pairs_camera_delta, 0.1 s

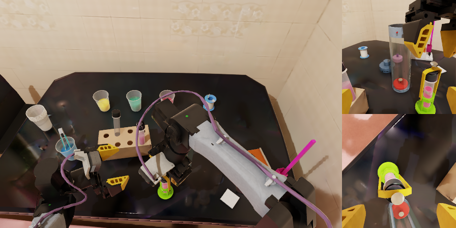R -18 164 641, -30 64 70, -69 -66 31, 68. L -153 148 646, 90 -31 29, 43 69 -58, 93. Camera 788, 0 -64 -77

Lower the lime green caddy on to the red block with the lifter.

R: position x=-2 y=+2 z=+1 rotation rx=-0.9 ry=-0.2 rz=+0.1 grip=-1 | L: position x=+1 y=+6 z=+1 rotation rx=+0.3 ry=+0.4 rz=+0.3 grip=+1
